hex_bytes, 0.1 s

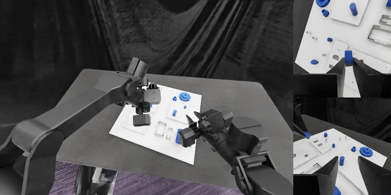R 166 404 244, -33 35 88, 92 -9 38, 31. L -1 433 315, 35 87 35, 5 36 -93, 9. Camera 555, -1 77 64, 100 1 0

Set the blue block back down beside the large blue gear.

81470A8598B18E275FA2484683B79E755849996FFF
